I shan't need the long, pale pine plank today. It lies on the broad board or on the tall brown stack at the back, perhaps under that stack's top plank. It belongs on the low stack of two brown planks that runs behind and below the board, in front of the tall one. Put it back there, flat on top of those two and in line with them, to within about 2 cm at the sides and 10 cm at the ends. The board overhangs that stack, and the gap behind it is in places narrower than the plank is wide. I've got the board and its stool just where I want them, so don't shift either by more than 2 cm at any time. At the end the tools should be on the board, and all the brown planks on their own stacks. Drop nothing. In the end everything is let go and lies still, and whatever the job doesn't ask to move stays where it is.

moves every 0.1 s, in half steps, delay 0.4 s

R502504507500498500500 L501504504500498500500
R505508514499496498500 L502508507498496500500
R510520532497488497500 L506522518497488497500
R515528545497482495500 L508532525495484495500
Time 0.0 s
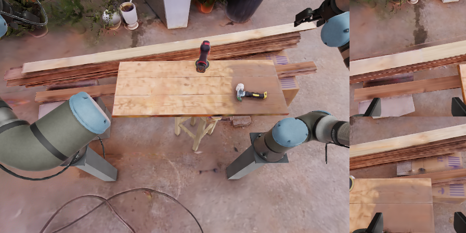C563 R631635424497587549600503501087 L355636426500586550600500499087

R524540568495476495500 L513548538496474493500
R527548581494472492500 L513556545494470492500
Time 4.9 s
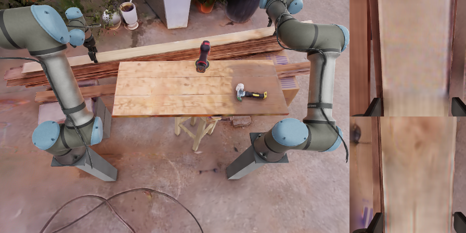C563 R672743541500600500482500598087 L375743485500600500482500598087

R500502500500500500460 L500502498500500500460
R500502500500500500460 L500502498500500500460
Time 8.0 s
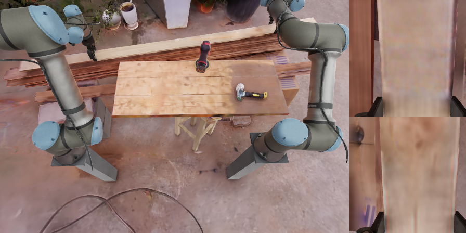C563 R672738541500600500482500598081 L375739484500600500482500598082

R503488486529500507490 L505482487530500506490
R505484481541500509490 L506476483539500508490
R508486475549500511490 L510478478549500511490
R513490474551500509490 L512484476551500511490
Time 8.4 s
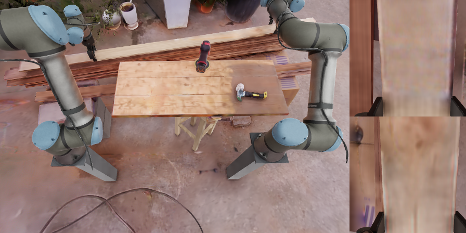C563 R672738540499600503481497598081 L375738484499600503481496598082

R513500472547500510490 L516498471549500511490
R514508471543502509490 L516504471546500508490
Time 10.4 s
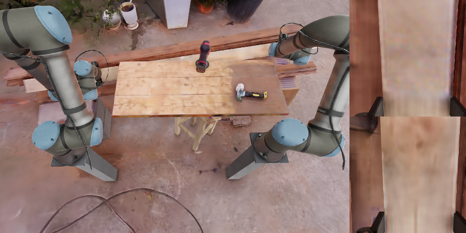C563 R681754509491586550485450585081 L383753455491587549485450585081

R507538442460504494490 L502536484460504494490
R506538446462504494490 L502538486462504494490
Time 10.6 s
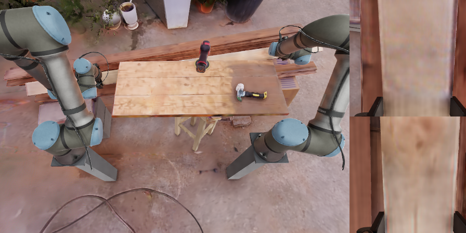C563 R682757503493592540485460590081 L383757452493592539485460590081

R506542454468504496490 L502540492468504496490
R504548460470504496490 L501542496472504497490
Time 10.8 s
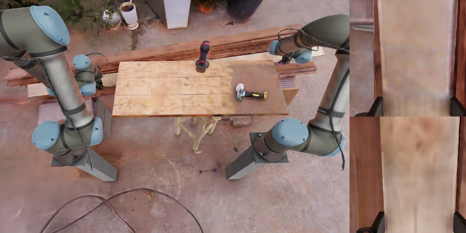C563 R682761497495596528485472595081 L384760450495596527485472595081

R503548474478502496490 L500546498480502497490
R501548482486502498490 L500544502486502498490
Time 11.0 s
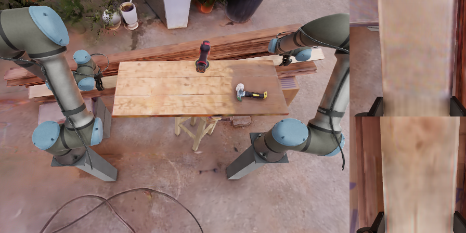C563 R683764492497599516486484598081 L384764448498599515486485598081

R500544492494502499490 L500540502494502499490
R499538496 L500532502
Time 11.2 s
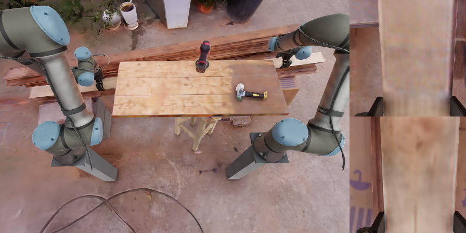C563 R684768488499600506487494599081 L384767448499600506487494599081

R500526500 L500524498
R500520498 L500518498
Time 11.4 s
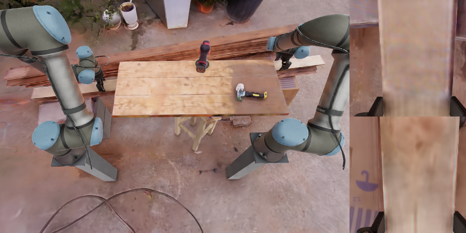C563 R684772486500600501487499599081 L384771448500600501487499599081

R500514498 L500512498
R500510500 L500508498
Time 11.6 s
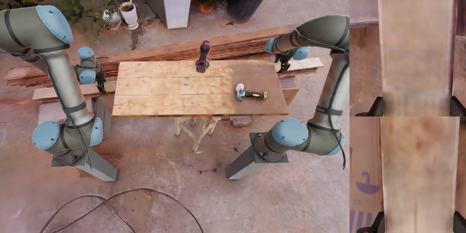C563 R684775486500600501488499599081 L384774448500600500488499599081

R500506500 L502504500
R500506500
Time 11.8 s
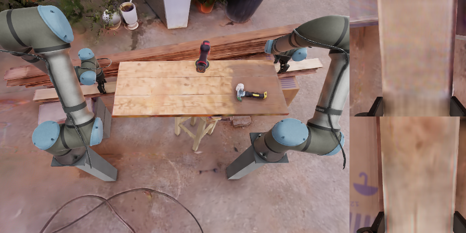C563 R684777486500600501488499599081 L384776448500600500488499599081

R500506498
R500506498
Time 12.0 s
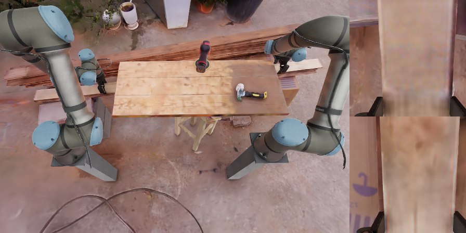C563 R684777486500600500488500599081 L384776448500600500488500599081

hold
hold
hold
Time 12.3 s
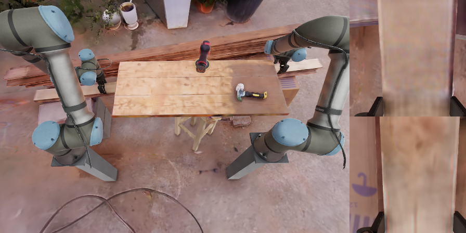C563 R684777486500600500488500599081 L384777448500600500488500599081

hold
hold
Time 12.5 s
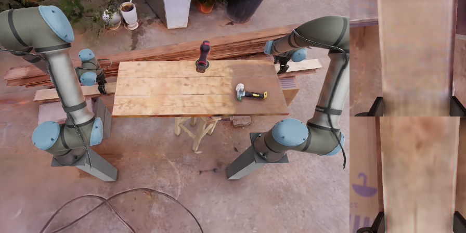C563 R684778486500600500488500599081 L384777448500600500488500599081

R500500500500500500514 L500500498500500500514
R500500500500500502506 L500500498500500500507
R500500500500500502506 L500500498500500500507
hold
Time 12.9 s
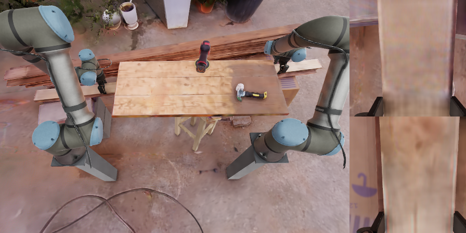C563 R684778486500600500488500599081 L384777448500600500488500599081

hold
hold
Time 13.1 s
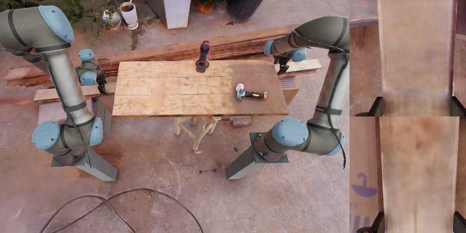C563 R684778486500600500488500599083 L384777448500600500488500599083

hold
hold
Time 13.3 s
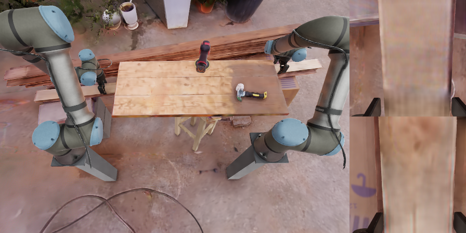C563 R684778486499600500488500599087 L384777448500600500488500599088

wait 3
R500490500 L500490502
R500480500 L500478502
R500460500 L500462500
R500448502 L500454498
R500436500 L499444496
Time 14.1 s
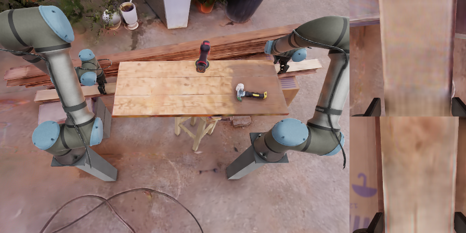C563 R684778486499600500488500599087 L384777448500600500488500599088

R500432500 L500438494
R502410500 L500418494
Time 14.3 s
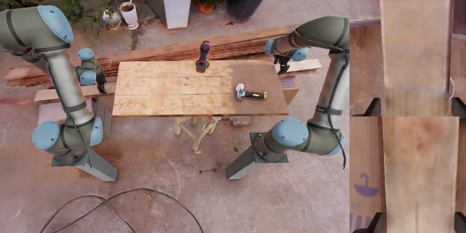C563 R684776485499600499488501599087 L384773448500600500488500599088

R502394499 L500402494
R503370497 L500380494
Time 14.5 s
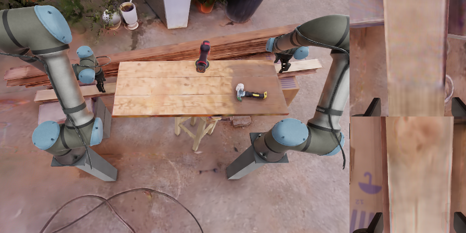C563 R684771485499600499488501599087 L384769448500600500488500599088

R501358496 L499368496
R500346498 L501354496
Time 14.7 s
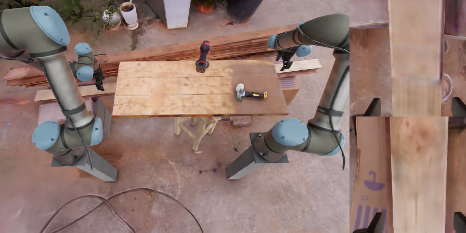C563 R684764485499600499488501599087 L384762447500600500488500599088

R501342496 L501350496
R503348497 L501356496
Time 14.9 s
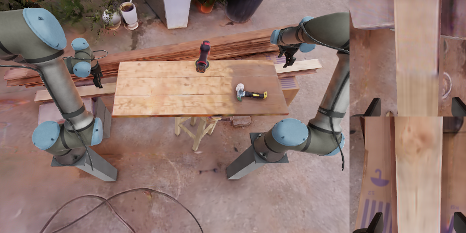C563 R684753484499600499488501599087 L384752446500600500488500599088

R503358497 L499366496
R502386499 L500394498
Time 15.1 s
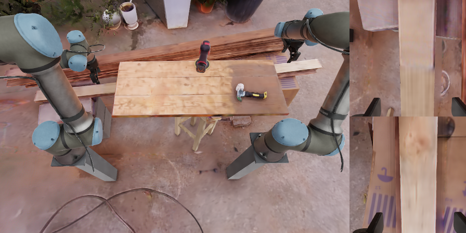C563 R684740483499600499488501599087 L384739445500600500488500599088

R500408498 L500414498
R500440500 L500446500
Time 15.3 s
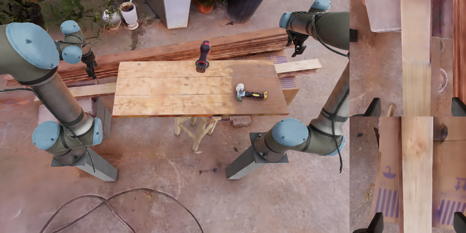C563 R684726483499600499488501599087 L384725445500600500488500599088

R500456500 L500462500
R501476502 L500484500
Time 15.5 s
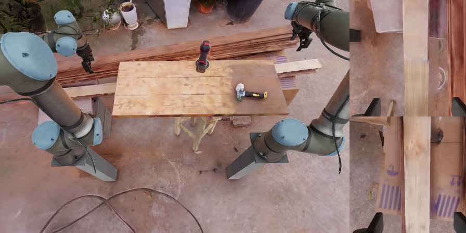C563 R684715482499600499488501599087 L384714444500600500488500599088

R501486502 L500492500
R501492502
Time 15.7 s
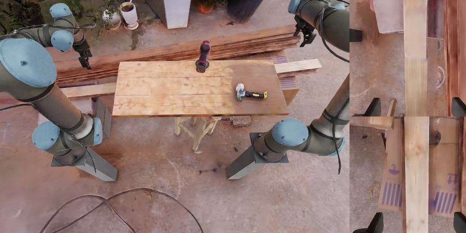C563 R684709482499600499488501599087 L384708444500600500488500599088

R500494502
R500494502
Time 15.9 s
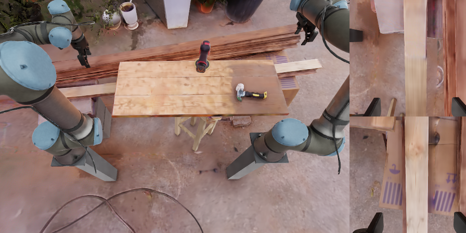C563 R684707482499600499488501599087 L384706444500600500488500599088

R500494502
R500494502
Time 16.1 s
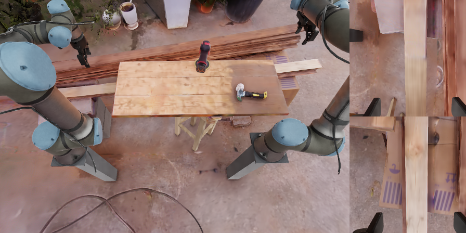C563 R684707482499600499488500599087 L384706444500600500488500599088

R500496502
hold
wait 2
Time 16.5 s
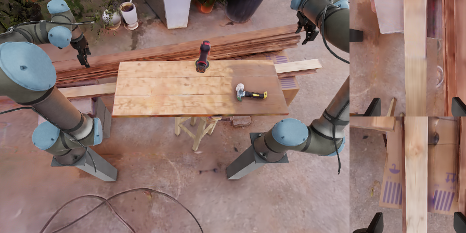C563 R684707482499600500488500599087 L384706444500600500488500599088

hold
hold
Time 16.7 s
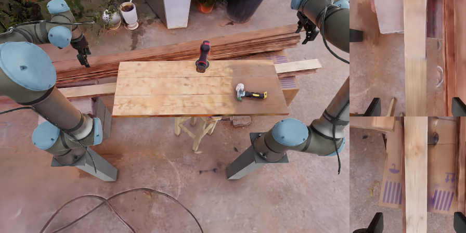C563 R684706482499600500488500599087 L384706444500600500488500599088

hold
hold
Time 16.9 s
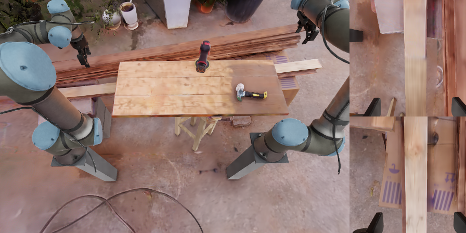C563 R684706482499600500488500599087 L384706444500600500488500599088

hold
hold
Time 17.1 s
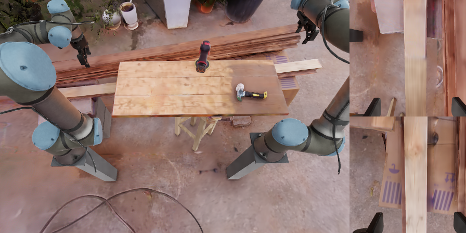C563 R684706482499600500488500599087 L384706444500600500488500599088

hold
hold
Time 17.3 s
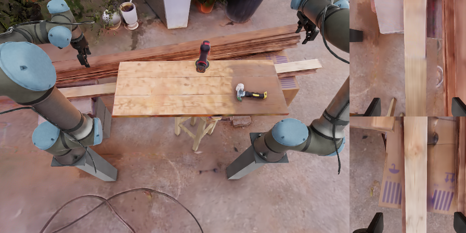C563 R684706482499600500488500599087 L384706444500600500488500599088

hold
hold
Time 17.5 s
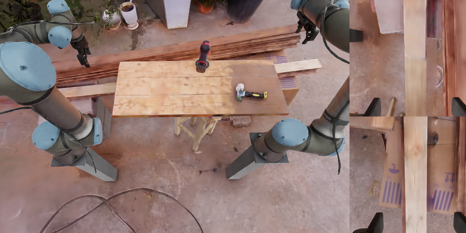C563 R684706482499600500488500599087 L384706444500600500488500599088

done
